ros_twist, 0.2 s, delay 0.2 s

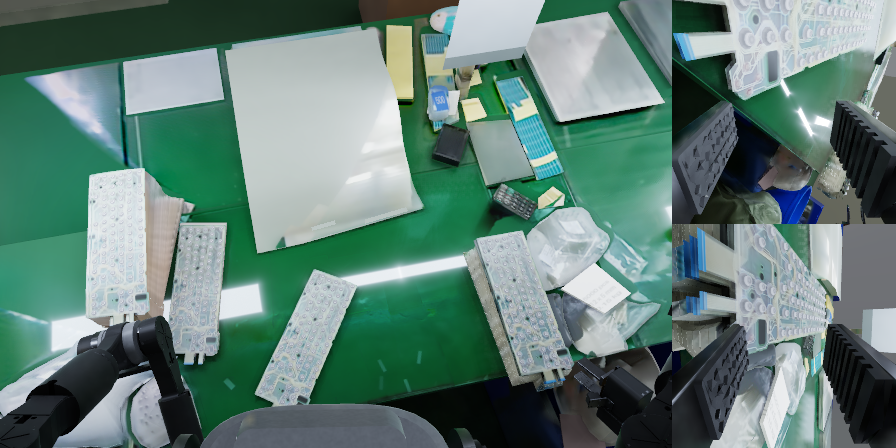R 257 -560 147, 77 47 -42, 44 7 89, 39. L 189 65 53, 66 -45 -60, 56 -24 79, 50. Camera -20 -5 1454, 44 -2 -90, -3 -100 1

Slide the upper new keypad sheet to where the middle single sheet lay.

right_twist: {linear: {x: 0.000, y: 0.000, z: 0.000}, angular: {x: 0.00, y: 0.00, z: 0.00}}
right_gripper: {position: 0.040}
left_twist: {linear: {x: -0.002, y: 0.003, z: 0.010}, angular: {x: 0.00, y: 0.00, z: 0.00}}
left_gripper: {position: 0.049}
